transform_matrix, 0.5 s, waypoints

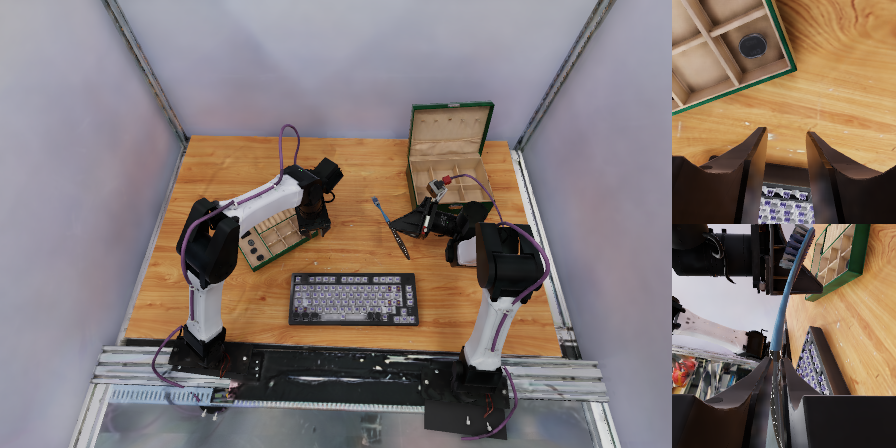R 354 -115 134, 21 98 2, 29 -4 -96, 9. L 340 94 70, 23 6 -97, 34 -94 3, 29. Camera -146 -47 954, 50 9 -86, 13 -99 -3
right matrix: 0.934 0.289 0.210 0.354 -0.207 -0.040 0.978 -0.115 0.291 -0.956 0.022 0.134; gripper: 0.009
left matrix: 0.912 0.338 0.233 0.340 0.335 -0.941 0.056 0.094 0.238 0.027 -0.971 0.070; gripper: 0.029

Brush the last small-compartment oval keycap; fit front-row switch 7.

right matrix: 0.933 0.289 0.215 0.355 -0.212 -0.042 0.976 -0.117 0.291 -0.956 0.022 0.134; gripper: 0.000
left matrix: 0.784 0.592 0.188 0.369 0.571 -0.806 0.156 0.127 0.244 -0.015 -0.970 0.068; gripper: 0.028
